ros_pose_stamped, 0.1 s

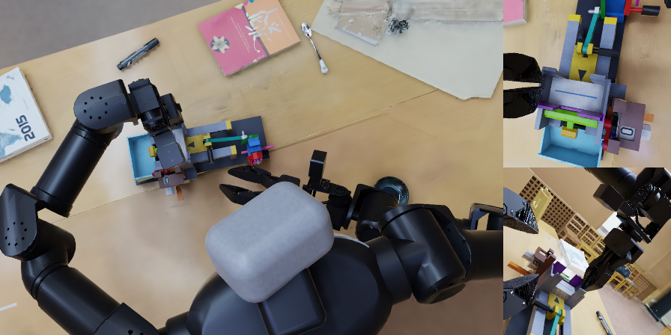R 277 15 178, 60 79 -14, 51 -51 -69, 55. L 455 90 134, 5 -8 -100, 0 100 -8, 3. Camera 96 24 1403, 15 -6 -99, -35 -94 0
right_pose: {position: {x: 0.2765, y: 0.0155, z: 0.1779}, orientation: {x: -0.754, y: -0.058, z: -0.434, w: 0.489}}
right_gripper: {position: 0.0548}
left_pose: {position: {x: 0.4550, y: 0.0903, z: 0.1338}, orientation: {x: 0.001, y: 0.999, z: -0.040, w: 0.023}}
left_gripper: {position: 0.0032}

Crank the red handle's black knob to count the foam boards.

right_pose: {position: {x: 0.2727, y: -0.0310, z: 0.1208}, orientation: {x: -0.790, y: 0.133, z: -0.404, w: 0.442}}
right_gripper: {position: 0.0547}
left_pose: {position: {x: 0.4502, y: 0.0933, z: 0.1250}, orientation: {x: 0.000, y: 0.999, z: -0.034, w: 0.016}}
left_gripper: {position: 0.0024}
